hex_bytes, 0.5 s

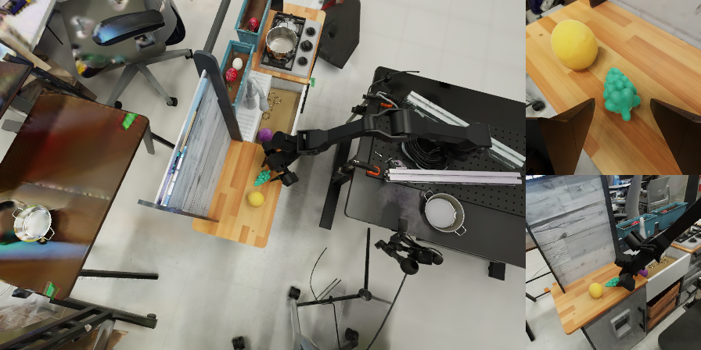R 24 956 226, -60 71 -36, -50 2 87, 63. Camera 991, 0 98 22, 100 0 0

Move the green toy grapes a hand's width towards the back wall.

80080585F80080080043B
